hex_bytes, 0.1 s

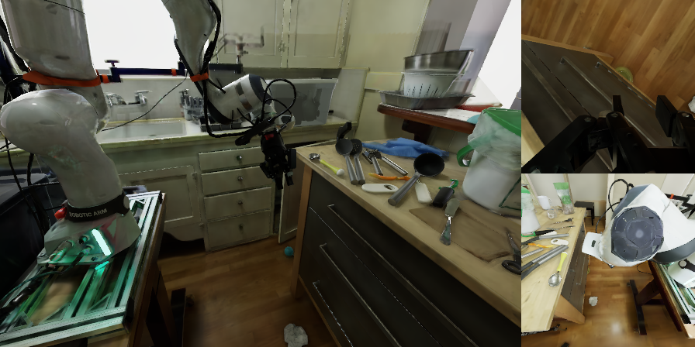R 79 310 557, 29 76 -58, -65 61 46, 38. Camera 317, 1 44 90, 100 -2 0

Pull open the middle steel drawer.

7C081F9538E0807755957
